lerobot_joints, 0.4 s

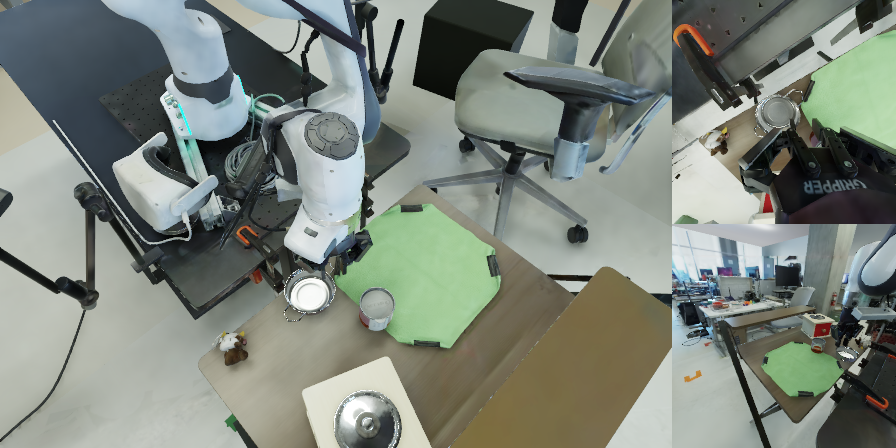R joints 0 24 -4 -144 4 168 19, 452 -40 80, 0 0 -100, 44 90 0, 36. Camera 760 -299 810, -43 37 -82, 65 76 0
{"j1.pos": -0.3, "j2.pos": 23.8, "j3.pos": -3.9, "j4.pos": -143.9, "j5.pos": 4.3, "j6.pos": 167.6, "j7.pos": 18.9, "grip.pos": 41}

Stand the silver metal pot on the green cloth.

{"j1.pos": -1.3, "j2.pos": 30.0, "j3.pos": -2.9, "j4.pos": -140.7, "j5.pos": 4.9, "j6.pos": 170.6, "j7.pos": 18.2, "grip.pos": 41}
